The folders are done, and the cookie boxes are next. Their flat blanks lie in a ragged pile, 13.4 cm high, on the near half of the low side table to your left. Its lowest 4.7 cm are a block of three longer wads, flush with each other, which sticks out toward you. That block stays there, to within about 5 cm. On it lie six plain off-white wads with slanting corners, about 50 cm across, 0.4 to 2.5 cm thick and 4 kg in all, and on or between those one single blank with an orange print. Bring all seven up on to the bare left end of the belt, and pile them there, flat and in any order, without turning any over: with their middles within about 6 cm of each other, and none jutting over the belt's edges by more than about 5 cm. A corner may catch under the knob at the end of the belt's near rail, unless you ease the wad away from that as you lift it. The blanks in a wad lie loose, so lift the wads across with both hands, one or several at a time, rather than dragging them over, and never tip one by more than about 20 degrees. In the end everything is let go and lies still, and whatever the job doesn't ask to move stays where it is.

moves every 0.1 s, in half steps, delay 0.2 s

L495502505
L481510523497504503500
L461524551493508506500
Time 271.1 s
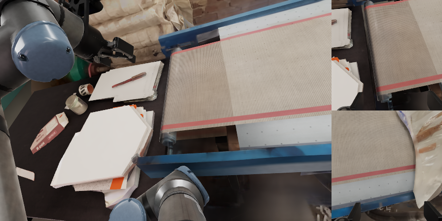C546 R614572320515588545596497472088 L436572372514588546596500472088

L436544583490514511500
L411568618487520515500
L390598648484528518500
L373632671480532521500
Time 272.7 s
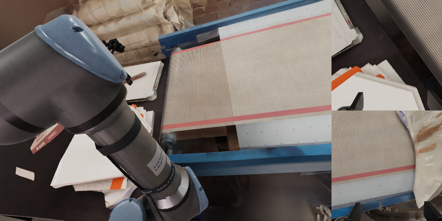C546 R614572320515588545596497472088 L396633426506599516575506435088

L462690546485526508500
L466698539483526508500
L472688529485526506500
L477676522485524506500
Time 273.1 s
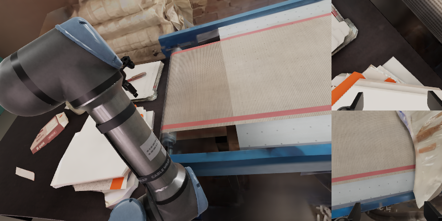C546 R614572320515588545596497472088 L390659433503600507566504425088

L483642514489520505500
L488598509493512504500
L493558506497508503500
L497530503
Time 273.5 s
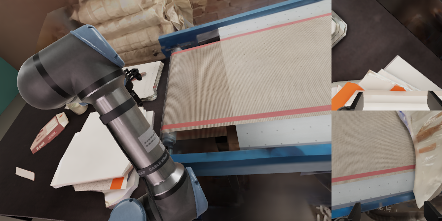C546 R614572320515588545596497472088 L387680436501600501559500419088

L499514502
L499506502
hold
hold
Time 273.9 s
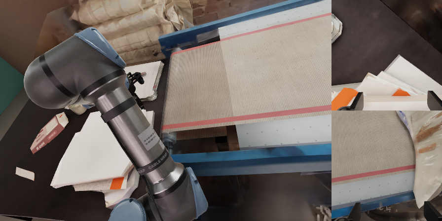C546 R614572320515588545596497472088 L386685436500600500557500418088

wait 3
L500512500
L500524498
L500534498
L499542496500498500500
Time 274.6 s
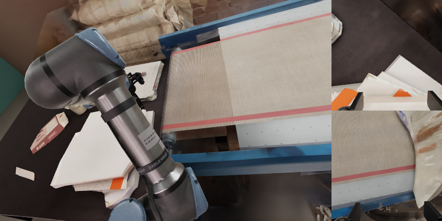C546 R614572320515588545596497472088 L386686437500600500556500417088

L499548494
L499550494
L497550495
L496550493
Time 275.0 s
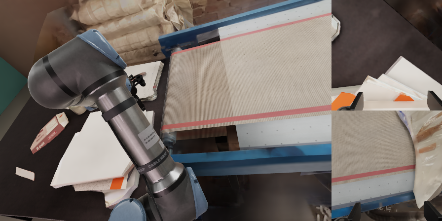C546 R614572320515588545596497472088 L386690437500600501557501418088

L497542495
L491536490
L487530487
L481522482
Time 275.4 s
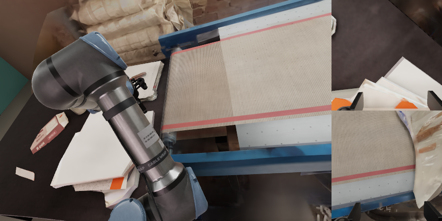C546 R614572320515588545596497472088 L385696436500600501557501418088

L476516479
L478510470498502499500
L483506463498504499500
L487504456500506498500
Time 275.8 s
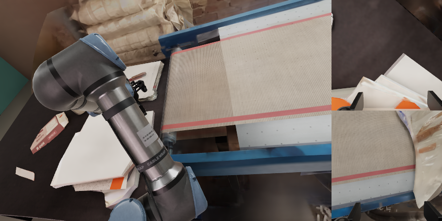C546 R614572320515588545596497472088 L383698435500600501557501418088

L490500457500506500500
L489498455500508500500
L489498453500508500500
L490498451500508500500
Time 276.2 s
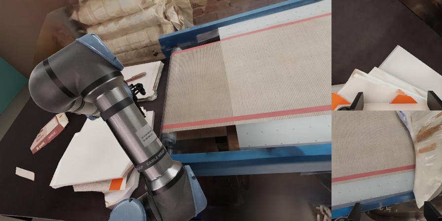C546 R614572320515588545596497472088 L382699431500600500555500417087

L491498453500508500500
L491498453500508500500
L490498451500508500500
L490498449498508500500
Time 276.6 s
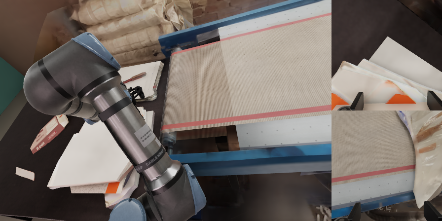C546 R614572320515588545596497472088 L381699426500600500552500415087

L491498453498508500500
L491498453498508500500
L490500451500508500500
L490500449500508500500
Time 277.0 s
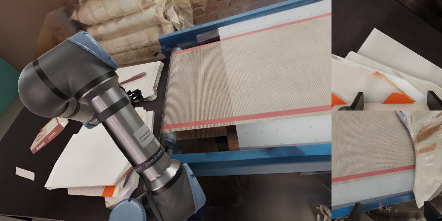C546 R614572320515588545596497472088 L380699420500600500549500413087

L488500451500508500500
L488498451500508500500
L488498451500508500500
L490498449500508500500
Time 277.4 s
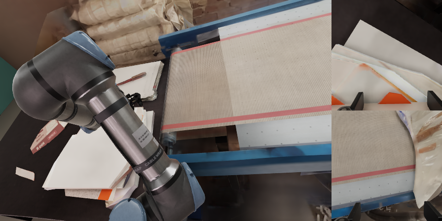C546 R614572320515588545596497472088 L379699415500600500546500411087

L491498453500508500500
L496490466
L502482481
L504452491
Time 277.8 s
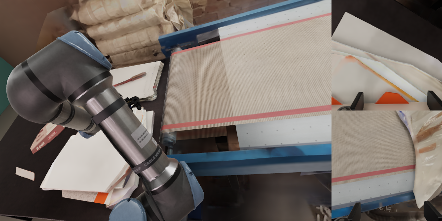C546 R614572320515588545596497472088 L378699409501600500543500409087

L505422497
L504384493
L502354489
L496334474
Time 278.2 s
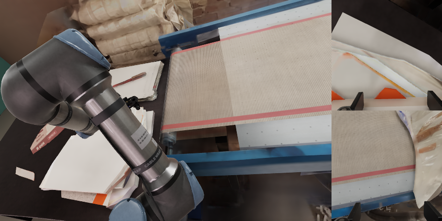C546 R614572320515588545596497472088 L378695408501600500541500409087

L490322459
L489360462
L485368448
L483374436
